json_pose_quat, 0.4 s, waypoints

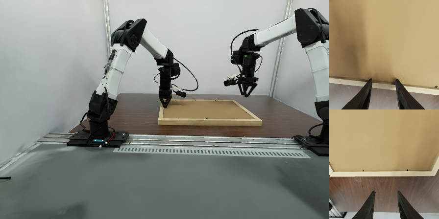R 336 -226 101, 0 0 -100, 100 4 0, 44. L 341 183 36, 6 2 -100, -99 -9 -6, 48. Camera -560 130 303, 95 6 -31, 6 -100 0
{"right": {"position": [0.336, -0.226, 0.101], "rotation": [0.001, 0.694, 0.720, 0.000], "gripper": 0.044}, "left": {"position": [0.341, 0.183, 0.036], "rotation": [0.026, -0.736, 0.676, -0.017], "gripper": 0.048}}

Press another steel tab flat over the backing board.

{"right": {"rotation": [0.001, 0.693, 0.721, 0.000]}, "left": {"position": [0.334, 0.185, 0.025], "rotation": [0.014, -0.712, 0.702, 0.004], "gripper": 0.049}}
